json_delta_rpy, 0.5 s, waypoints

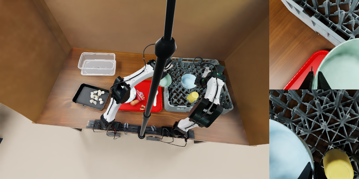R 339 -383 203, 45 4 -89, -26 -95 -17, 4. L 393 -115 212, 47 -29 -83, -72 -67 -17, 7. Camera -178 43 992, 47 3 -88, 9 -100 1

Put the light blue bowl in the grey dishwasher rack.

{"right": {"position": {"x": -31.4, "y": -157.7, "z": -9.9}, "rotation": {"roll": 1.1, "pitch": 0.6, "yaw": -16.4}, "grip": 0.00}, "left": {"position": {"x": -69.2, "y": -135.7, "z": -28.9}, "rotation": {"roll": -16.8, "pitch": 11.0, "yaw": -10.9}, "grip": 0.00}}
